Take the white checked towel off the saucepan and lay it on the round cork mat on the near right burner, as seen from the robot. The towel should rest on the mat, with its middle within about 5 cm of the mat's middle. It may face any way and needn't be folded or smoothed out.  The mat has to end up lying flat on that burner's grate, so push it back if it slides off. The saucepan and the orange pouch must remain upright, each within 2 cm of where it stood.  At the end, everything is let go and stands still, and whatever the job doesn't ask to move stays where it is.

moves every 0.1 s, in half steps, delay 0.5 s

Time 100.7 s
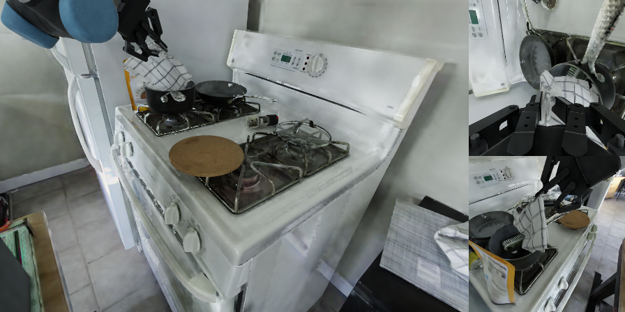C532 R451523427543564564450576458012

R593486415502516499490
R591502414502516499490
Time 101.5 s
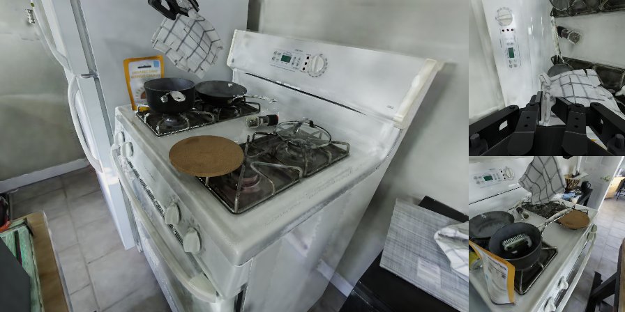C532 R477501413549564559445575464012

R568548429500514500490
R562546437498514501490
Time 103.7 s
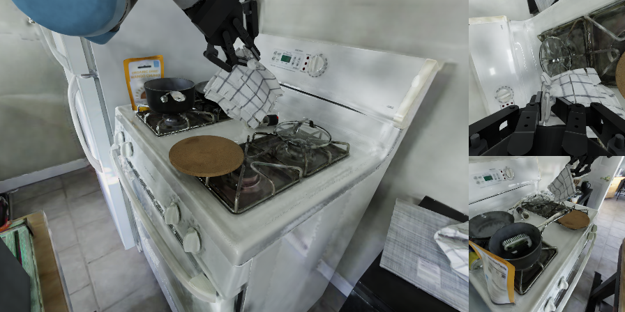C532 R510520379561565545438575477012

R455518511
R448516516
R444516515
R444516515
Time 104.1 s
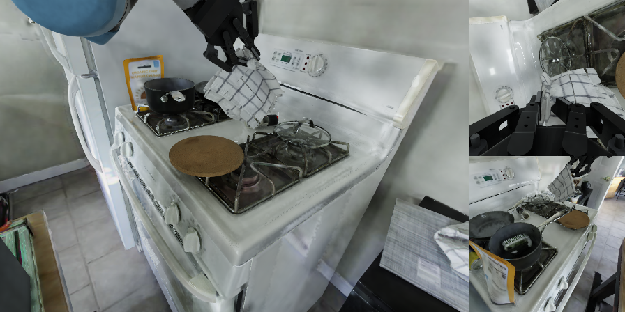C532 R510520379561565545438575477012

R447522512
R449526509
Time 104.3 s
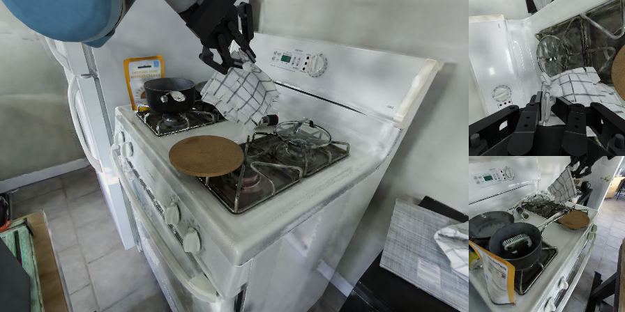C532 R507522379561565545438575477012

R466532492
R482536476
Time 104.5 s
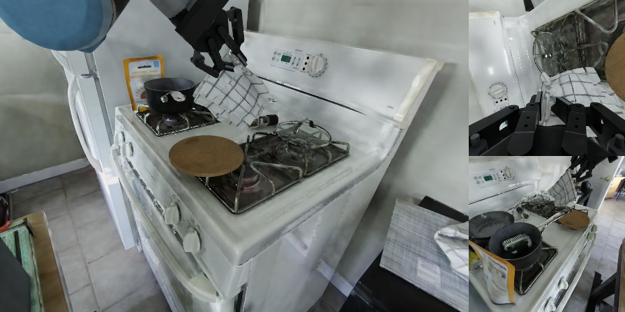C532 R503524381561565545438575477012

R502532458
R510524451
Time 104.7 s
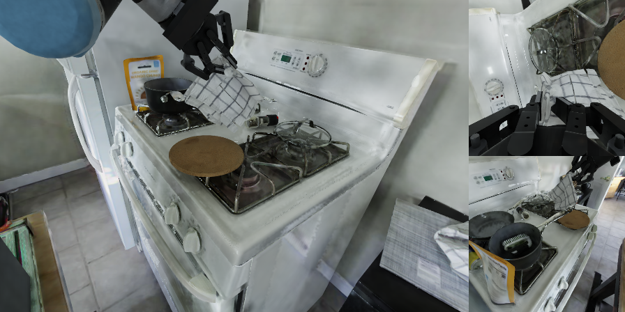C532 R498526382561565545438575477012

R515520445
R513518446
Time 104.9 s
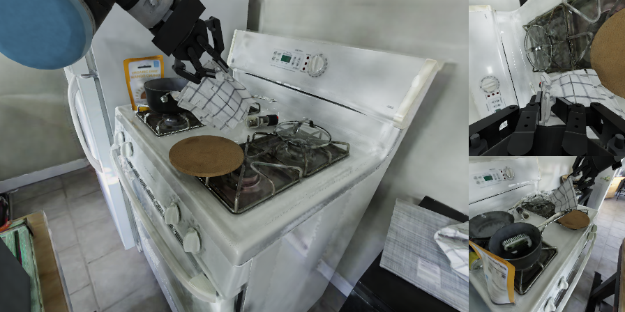C532 R493529382561565545438575477012

R508520445
R506520446
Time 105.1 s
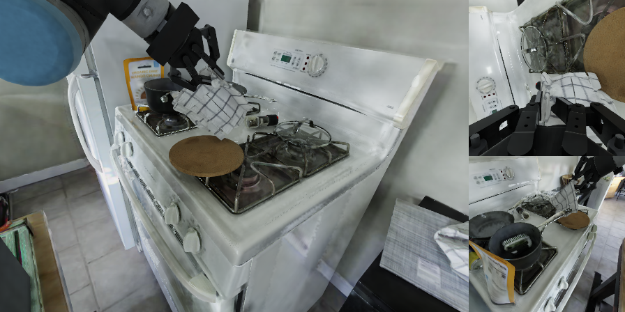C532 R492532380561565545438575477012

R501524448
R499526450
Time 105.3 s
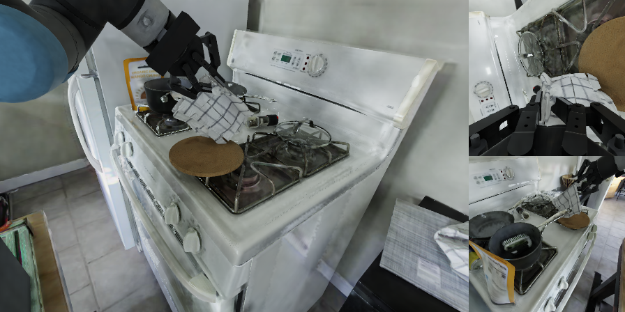C532 R493534375561565545438575477012

R494528452
R490530455
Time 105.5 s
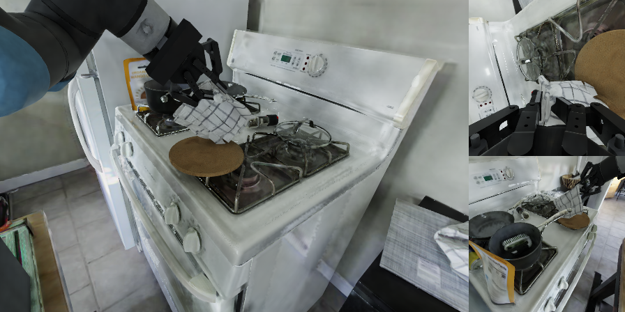C532 R494537370561565545438575477012

R489526464
R491520471
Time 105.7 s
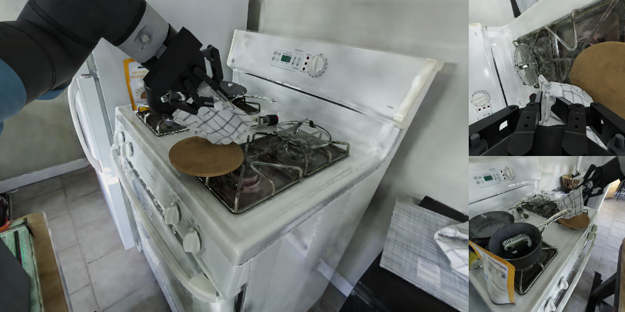C532 R495539365561565545438575477012

R495510485
R498504492
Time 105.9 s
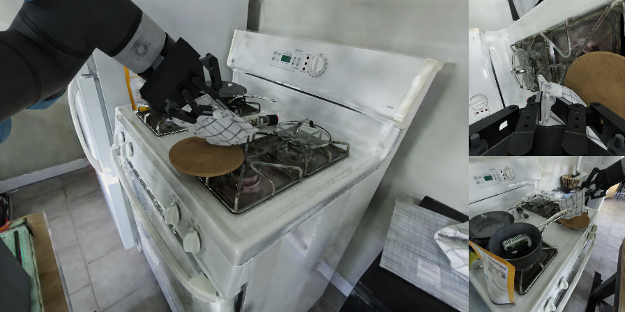C532 R495542361561565545438575477012

hold
hold
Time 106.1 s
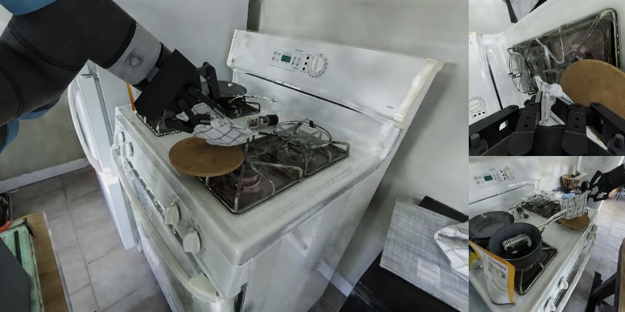C532 R494545357561565545438575477012

hold
hold
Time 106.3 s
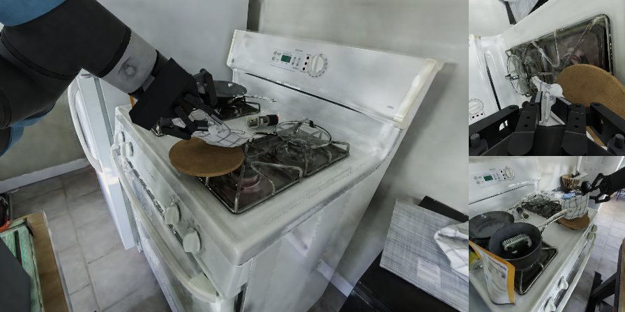C532 R493547354561565545438575477012

R494510495499500498490
R491520490499500496490
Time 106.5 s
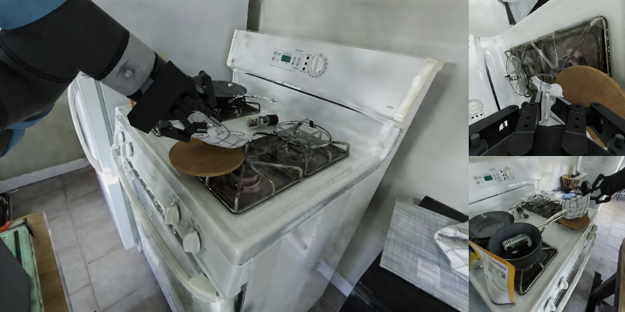C532 R493547354561565545438575477012

R483538484498500492490
R488528489
R494516494
hold
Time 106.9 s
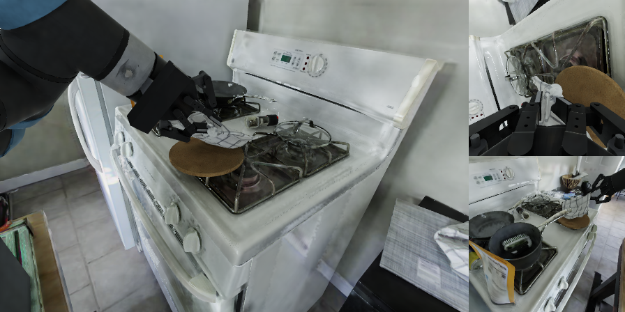C532 R493547354561565545438575477012

hold
hold
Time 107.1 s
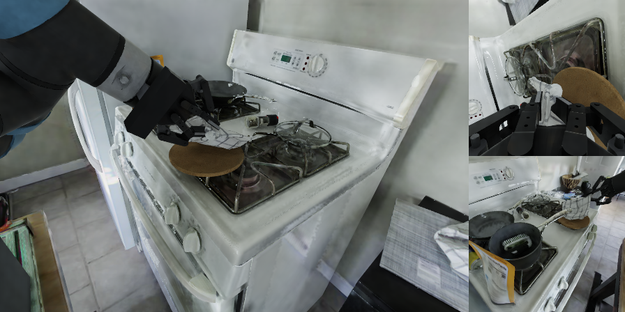C532 R491549353563564545439576477012

hold
hold
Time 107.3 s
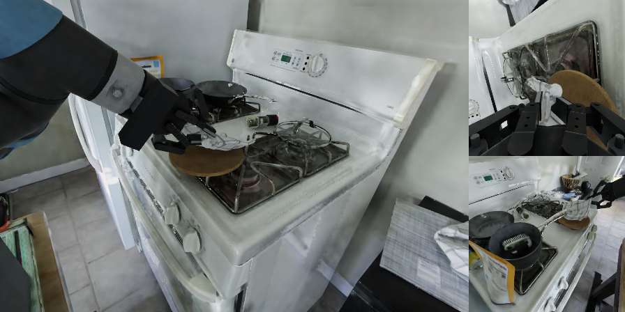C532 R490552352564563545441577476012

hold
hold
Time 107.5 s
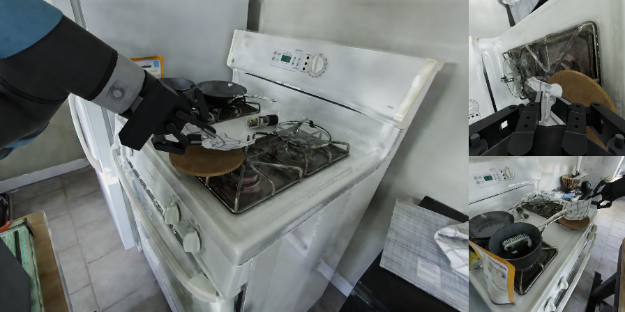C532 R490552352564563545441577476012

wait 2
R495512497495498504490
R492522494490498509490
R486540490484496515490
R484548488482496518490
R482554489481494518490
R484552490481494518490
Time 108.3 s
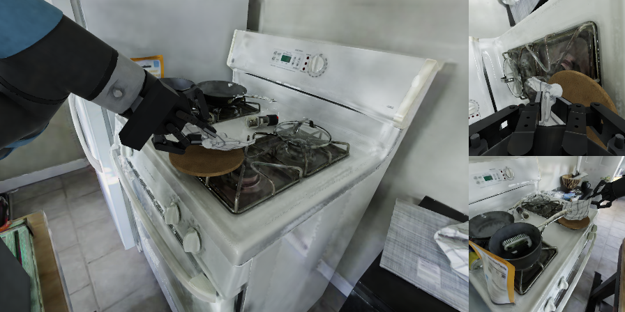C532 R490552351563563544440577476012

R489542493487496512490
R493534496495498506490
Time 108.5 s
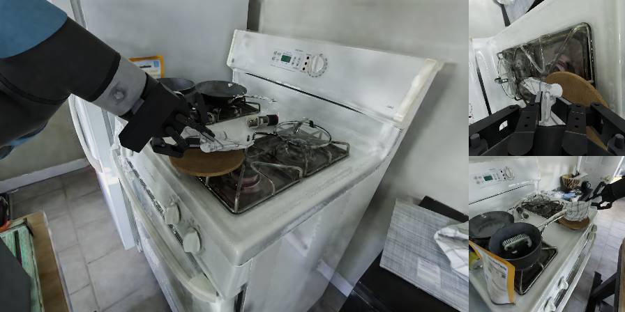C532 R489555351561567543438574473012

R496518499
R496510501
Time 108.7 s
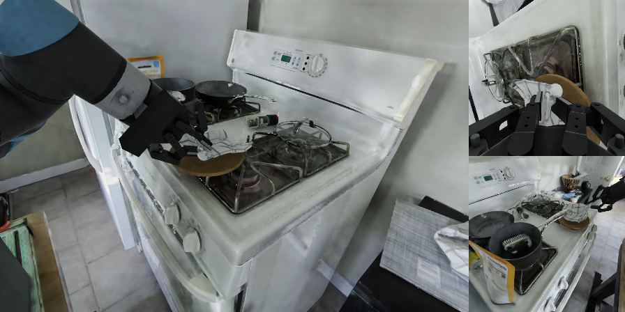C532 R488559349556573539434568468012

R498504501
R498504501
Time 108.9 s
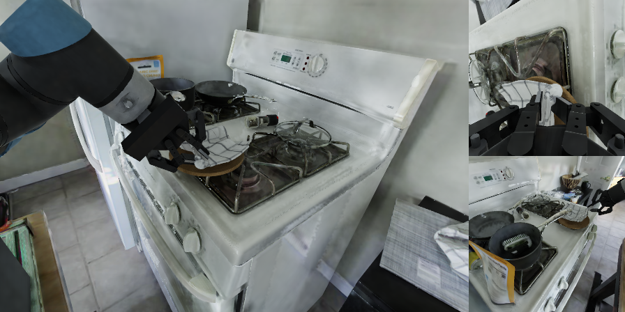C532 R487564349551578536431563463012

hold
hold
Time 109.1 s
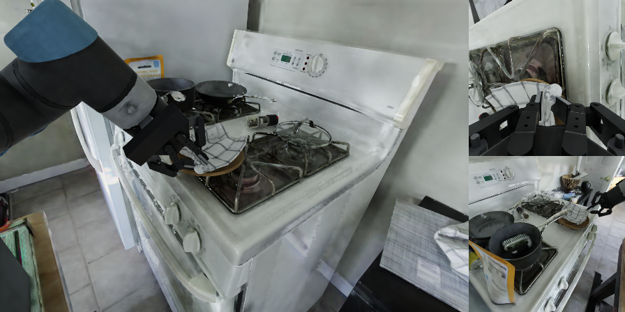C532 R486566348551579535431562462012

hold
hold
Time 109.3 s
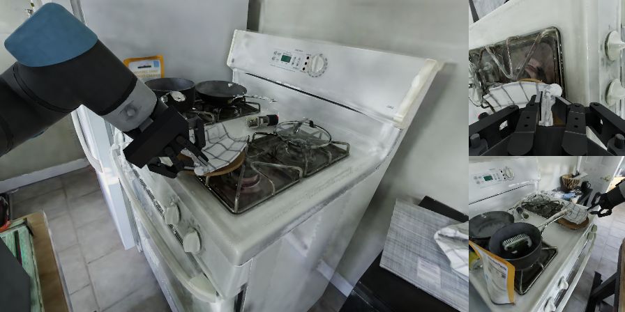C532 R486567348551579536431562462012

hold
hold
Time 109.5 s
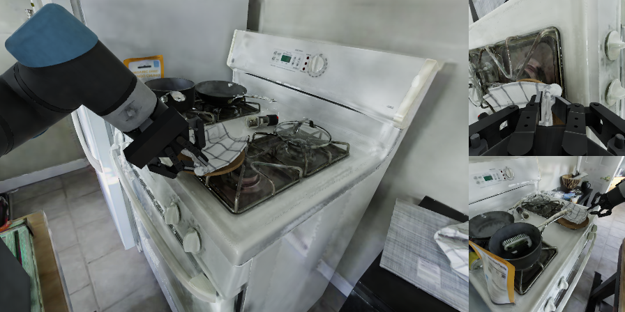C532 R486567348550579536431561462012

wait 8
R495494497498500501540
R493488496498500501540
R487474491497500503540
R484466490495500504540
R483442486491500505540
R483426484491500505539
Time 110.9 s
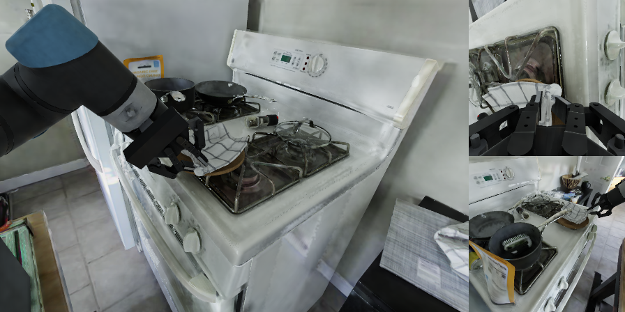C532 R486567348550579535431561462012

R485406486490500507528
R488402487490500507516
